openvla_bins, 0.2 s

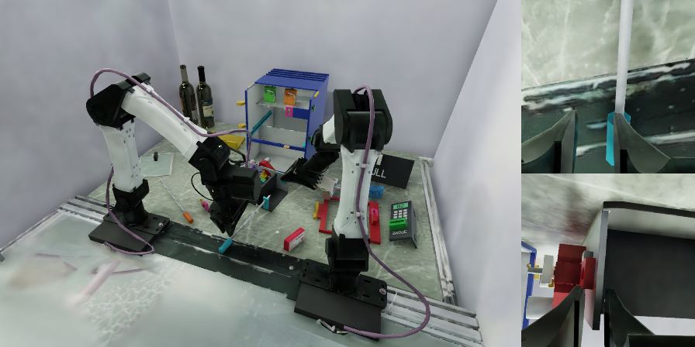R 89 16 969, -49 54 69, -37 59 -72, 9. L -90 155 787, 17 61 78, 84 32 -44, 20. Camera 627, 0 -82 -58

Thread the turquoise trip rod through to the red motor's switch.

128 128 128 128 128 128 22 129 132 132 128 128 128 59
